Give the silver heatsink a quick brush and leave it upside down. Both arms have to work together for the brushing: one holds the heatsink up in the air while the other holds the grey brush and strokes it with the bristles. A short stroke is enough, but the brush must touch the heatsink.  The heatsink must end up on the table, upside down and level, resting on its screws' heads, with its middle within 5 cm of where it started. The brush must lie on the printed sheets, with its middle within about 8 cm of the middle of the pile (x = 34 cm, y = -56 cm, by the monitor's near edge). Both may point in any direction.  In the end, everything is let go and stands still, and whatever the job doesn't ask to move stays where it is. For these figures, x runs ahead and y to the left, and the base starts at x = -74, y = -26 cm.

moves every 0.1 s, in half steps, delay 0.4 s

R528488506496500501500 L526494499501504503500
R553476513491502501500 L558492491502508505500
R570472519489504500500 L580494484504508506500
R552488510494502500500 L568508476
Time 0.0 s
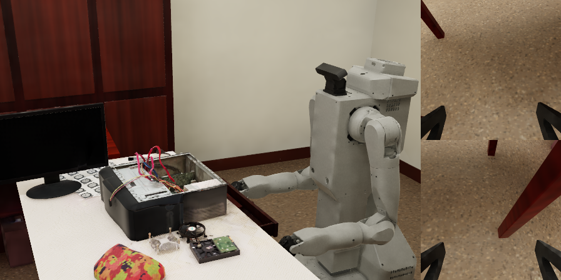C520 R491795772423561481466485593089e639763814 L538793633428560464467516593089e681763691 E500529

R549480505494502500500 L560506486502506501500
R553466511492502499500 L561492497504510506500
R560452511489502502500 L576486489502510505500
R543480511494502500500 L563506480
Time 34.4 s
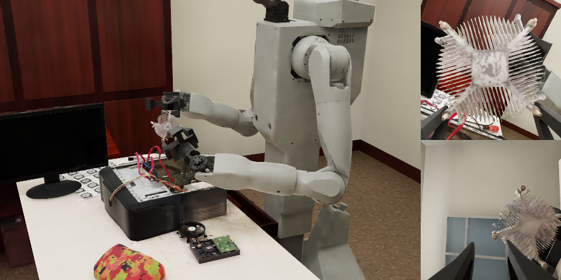C520 R457623677485485402502599484030e548673784 L463643658449475583582457537082e597674614 E500548

R483522560516502502500e489446590 L500506500
R485522558518504502500e489448583 L500508500
R488522564522504504500 L500506500
R489530571528502506500
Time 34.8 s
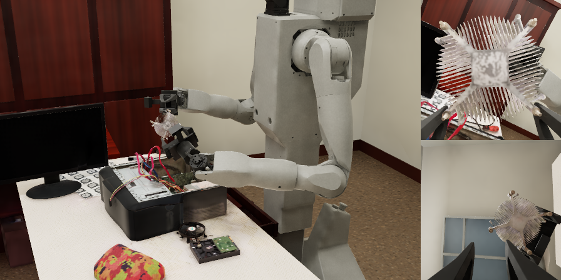C520 R454624687484491402500600491030e548663798 L463642658449476583582456537082e598669614 E500548

R491514548518502504500e488440574
R495516545518502504500e487432578
R494524557526502505500
R491530573530504506500
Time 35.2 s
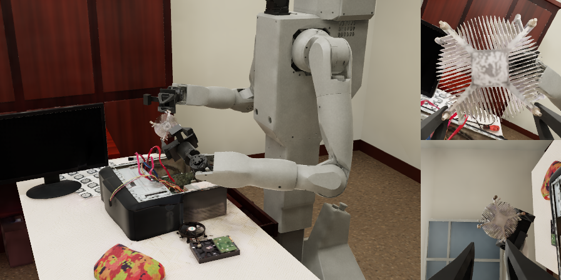C520 R450629700481503402496600504030e546653813 L463643658450476583582456537082e598669614 E500548

R494520547518502504500
R498522542516500504500e496430558
R495526556521502506500e495416568
R489532579531504507500e501402575
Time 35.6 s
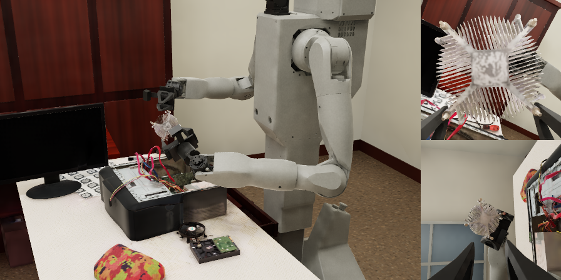C520 R447632711478516404492598518030e545642826 L463643658449476583582456537082e598669614 E500548

R490520558523504506500e498426552
R496522547518502502500
R497530556522502504500
R491530571528504506500
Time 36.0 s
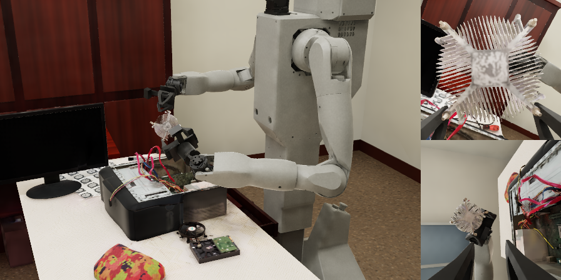C520 R446635721476527407489595531030e546632835 L463643658450476583582456537082e598669614 E500548

R492522546518502502500e501442532
R495522545516502502500e499440532
R494526559524502504500
R488528574527504508500
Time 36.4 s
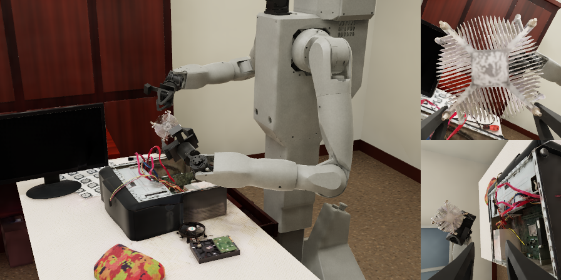C520 R444639732472539412486589544030e547622842 L463643658450476583582456537082e598669614 E500548

R496526545516502502500
R496528545516504502500e510468514
R494528557521504506500e514468516
R489534572527504508500
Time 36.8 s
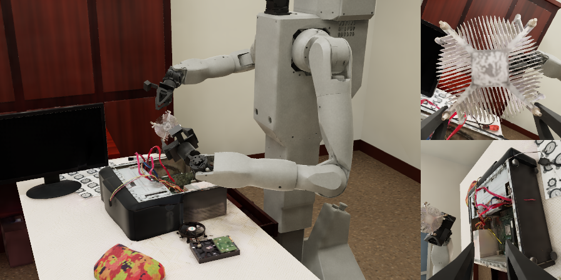C520 R441641743469549419482581556030e549614847 L463643658450476583582456537082e598669614 E500548

R488538570526504505500
R490542564526504505500
R491542561526504505500
R490546558526504505512
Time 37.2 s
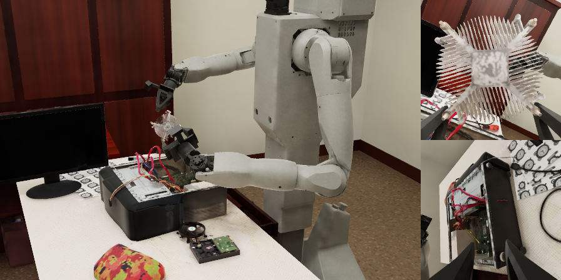C520 R440647754465559428481571567030e553611848 L463643658450476583582456537082e598669614 E500548

R486550557525504507512
R485550554525506507506
R486554546525506507500
R490564539525504507500
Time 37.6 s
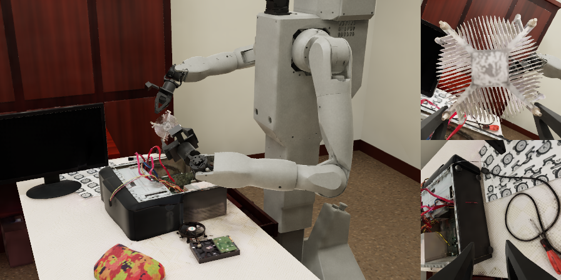C520 R438656766461569440480557579036e555610849 L463643658450476583582456537082e598669614 E500548

R488564538525502507500
R489536526516502504500e495508496
R489536519516502504500e494512494
R482548519516504508500
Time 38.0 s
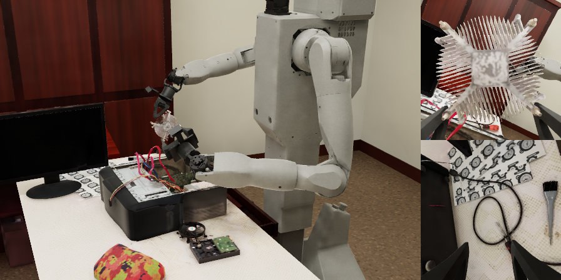C520 R435667775454576454480542589041e555610849 L463643658450476583582456537082e598669614 E500548

R483564524521504507500
R486540521516502504500
R482532515515502505500
R476542515518504509500e479516488
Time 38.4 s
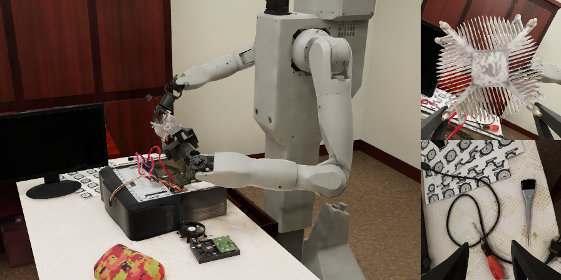C520 R433677780451579464480530593041e553610849 L463643658450476583582456537082e598669614 E500548

R483558513519502507500e480526484
R484540509511502506500
R480526510511504506500
R480522510511504506500
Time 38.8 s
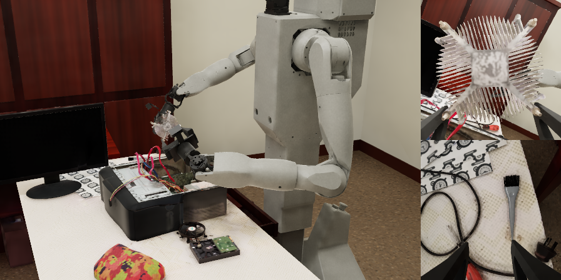C520 R431689784448582476481517597041e550611848 L463643658450476583582456537082e598669614 E500548

R480518508508502507500
R489520507507502505500
R494520506508502503500
R492514504506502502500
